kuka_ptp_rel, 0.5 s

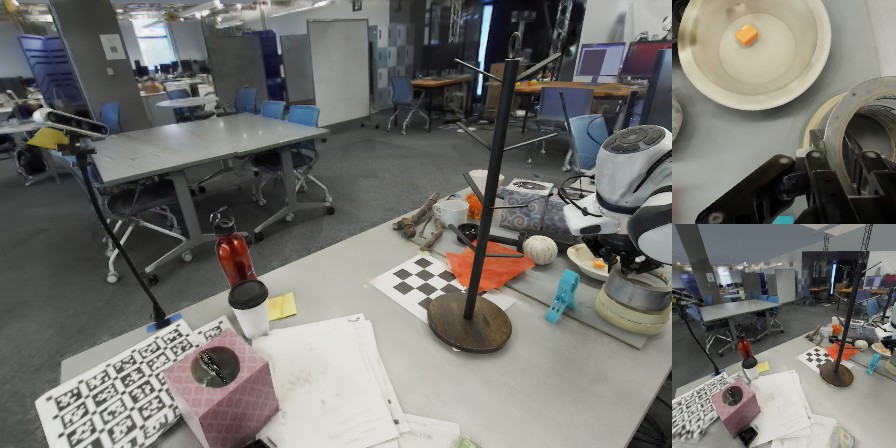R joints 8 37 -35 -121 -18 156 -84, 513 -334 96, -8 -45 -89, -98 18 0, 17. Camera 441 472 539, 70 -55 -46, -64 -77 -6

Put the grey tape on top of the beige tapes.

PTP_REL {A1 -0.32, A2 0.06, A3 0.29, A4 0.35, A5 0.18, A6 -0.53, A7 -0.32}
GRIP(42.3)
